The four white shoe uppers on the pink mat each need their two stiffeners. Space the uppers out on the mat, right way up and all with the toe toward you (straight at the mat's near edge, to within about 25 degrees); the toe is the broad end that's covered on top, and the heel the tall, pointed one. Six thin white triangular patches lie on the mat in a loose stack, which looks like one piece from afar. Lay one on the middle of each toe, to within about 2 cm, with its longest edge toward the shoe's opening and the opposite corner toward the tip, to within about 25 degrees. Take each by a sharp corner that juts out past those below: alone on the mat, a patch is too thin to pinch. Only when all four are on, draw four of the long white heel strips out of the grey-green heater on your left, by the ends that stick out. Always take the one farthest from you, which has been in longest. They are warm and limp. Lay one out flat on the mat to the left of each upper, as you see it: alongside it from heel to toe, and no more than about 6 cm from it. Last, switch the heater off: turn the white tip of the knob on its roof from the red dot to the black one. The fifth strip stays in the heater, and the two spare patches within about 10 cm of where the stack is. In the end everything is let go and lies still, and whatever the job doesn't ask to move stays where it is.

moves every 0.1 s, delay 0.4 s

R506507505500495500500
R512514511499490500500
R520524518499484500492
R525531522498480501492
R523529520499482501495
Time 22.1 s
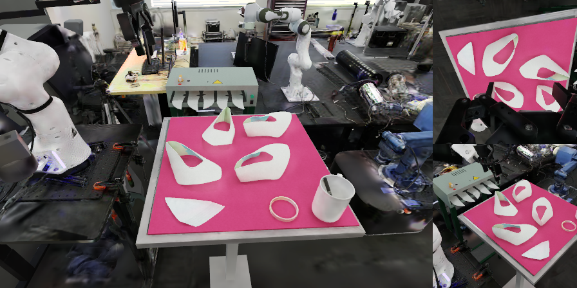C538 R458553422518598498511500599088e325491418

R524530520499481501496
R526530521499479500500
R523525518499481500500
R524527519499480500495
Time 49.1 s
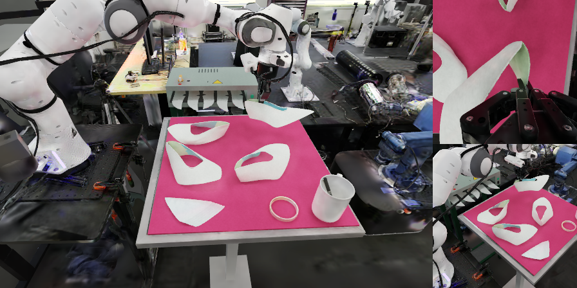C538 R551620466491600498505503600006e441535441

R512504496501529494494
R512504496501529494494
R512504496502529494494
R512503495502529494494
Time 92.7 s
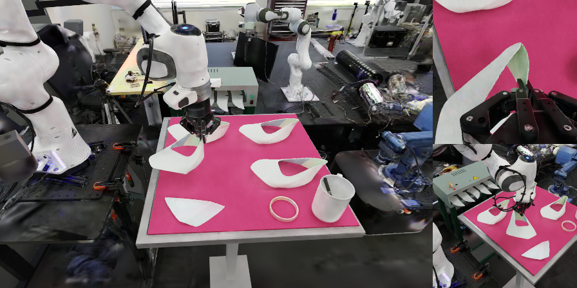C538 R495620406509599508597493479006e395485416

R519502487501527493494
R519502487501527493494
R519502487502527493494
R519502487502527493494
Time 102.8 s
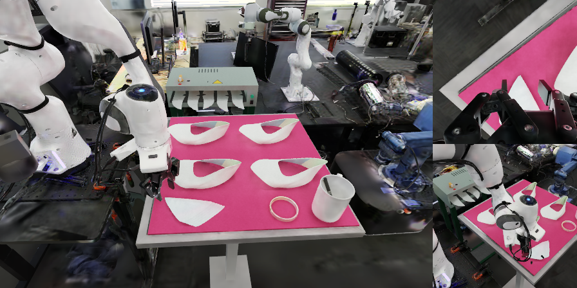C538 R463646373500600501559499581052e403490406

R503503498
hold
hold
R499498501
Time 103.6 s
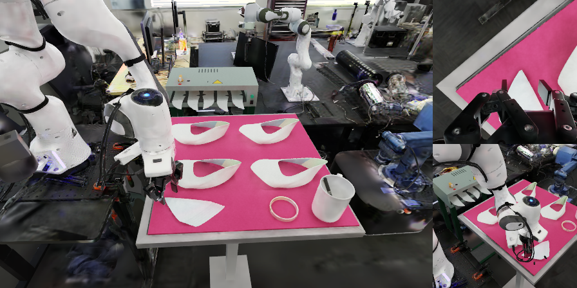C538 R466648372500600500559500581052e406492405

R499498501
R499498501
R499498501
R499498501
R499498501
R499498501
R499499501
R498499501
R498500501
R498500501
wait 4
R500504500
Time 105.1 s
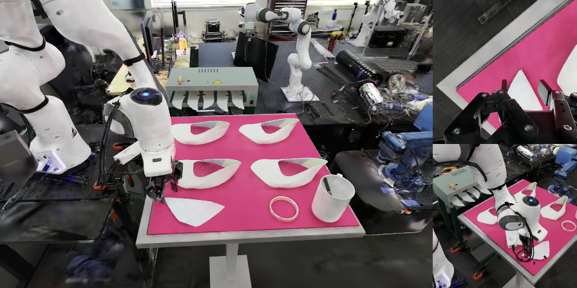C538 R466648372500600500559500581052e405491405

R501508500500499501500
R501511499
R501512498
R501515497
R502517497
R502518497
R503517496
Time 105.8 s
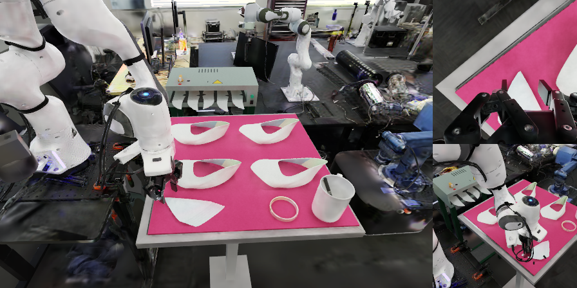C538 R466648373500600501558499581052e406492405

R504514496
R504511496
R505509496
R505508495
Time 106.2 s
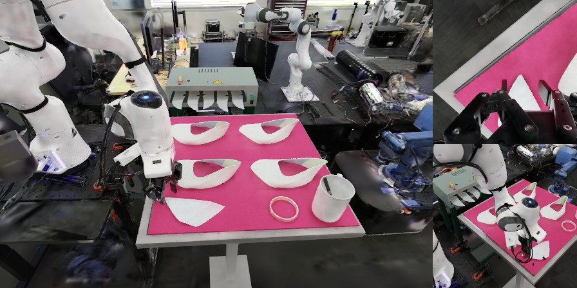C538 R465650373500600501558499581052e407492405

R505508495
R505508496
R504507497
R503504498
R502502499
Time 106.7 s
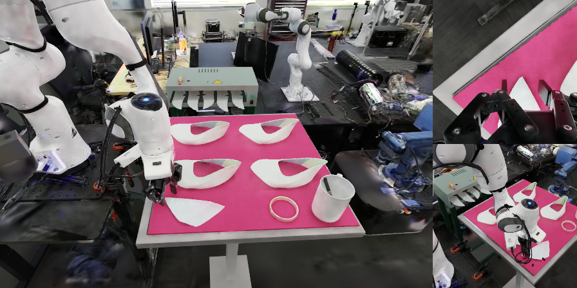C538 R465652373500600501558500582052e409493404

hold
hold
R499498501
R499498501
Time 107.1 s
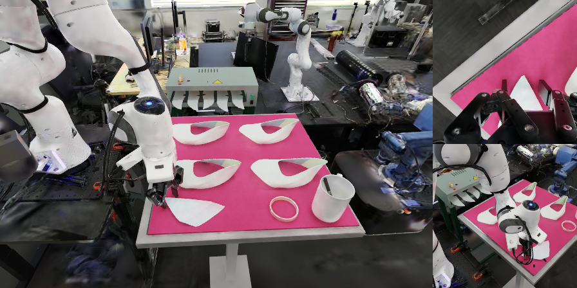C538 R466654372499600500558500582052e410495404

R499498501
R499498501
R499498501
R499498501
R499498501
R499498501
R499498501
R499498501
R499498501
R498498501
R498499501
R498499501
R498499501
R498500501500500500460
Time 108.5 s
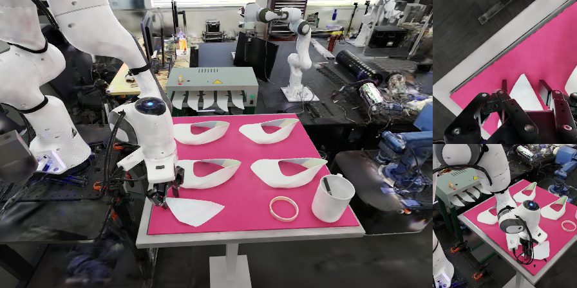C538 R467653371500600500558500582052e411495404

R499500500500500500460
R499500500500500500460
R500500500500500500461
R500500500500500500467
R500500500500500500467
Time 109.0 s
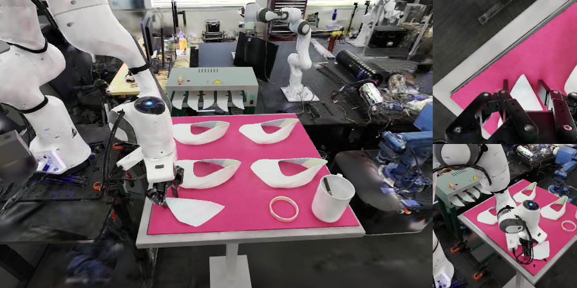C538 R466653372500600500558500582039e410495404

R500500500500500500467
hold
hold
hold
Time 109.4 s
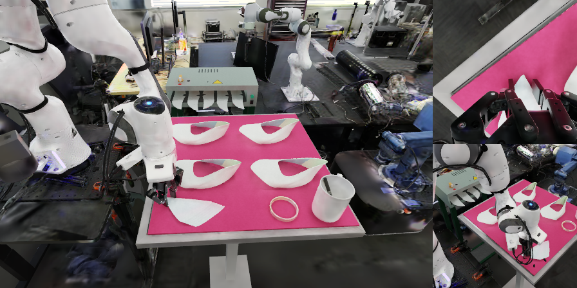C538 R466653372500600500558500582033e409494404

hold
R500493500
R500486500
R500468500
R498452500
R496436500
R495426502
R494444503
R493465504
R492487503
